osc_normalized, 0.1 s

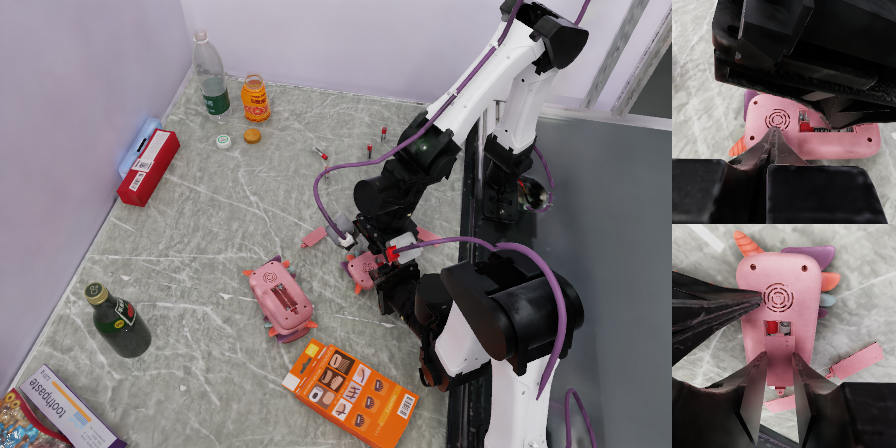R 213 -72 46, 23 22 -95, 68 -73 0, 23. L 231 -23 39, 65 -73 -21, -75 -66 1, 0. Camera 216 461 850, 10 -58 -81, -98 -19 1

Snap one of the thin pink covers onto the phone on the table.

[0.000, 0.001, 0.003, -0.002, 0.001, 0.004, 0.55, 0.000, 0.000, -0.002, 0.000, 0.000, 0.000, 1.00]
